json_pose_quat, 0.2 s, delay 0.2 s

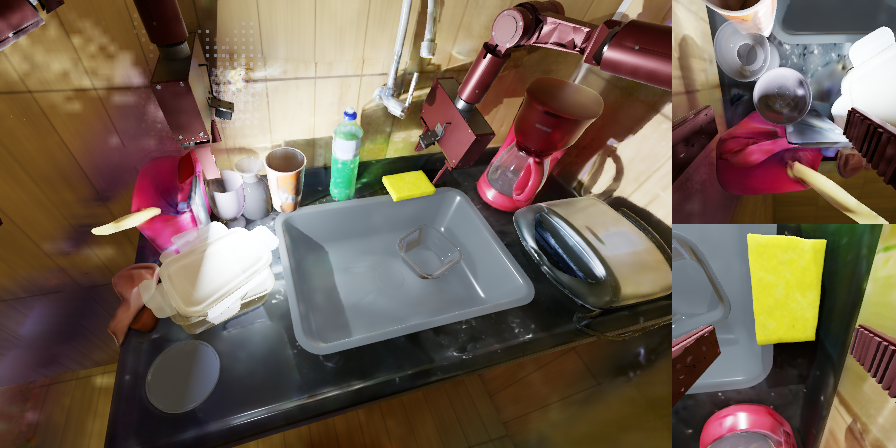R 768 -319 90, 18 7 -98, 96 18 19, 91. L 692 124 186, 0 -8 -100, -100 -9 1, 92. Base. Head -8 48. Camera 221 -4 529, 65 -13 -75, -13 -99 7
{"right": {"position": [0.768, -0.319, 0.090], "rotation": [0.047, 0.633, 0.768, 0.084], "gripper": 0.091}, "left": {"position": [0.692, 0.124, 0.186], "rotation": [0.032, 0.738, -0.673, 0.028], "gripper": 0.092}, "base": [0.000, 0.000, 0.000], "head": [-0.148, 0.846]}

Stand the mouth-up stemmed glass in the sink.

{"right": {"gripper": 0.092}, "left": {"position": [0.691, 0.122, 0.167], "rotation": [0.028, 0.736, -0.676, 0.028], "gripper": 0.091}, "head": [-0.147, 0.846]}
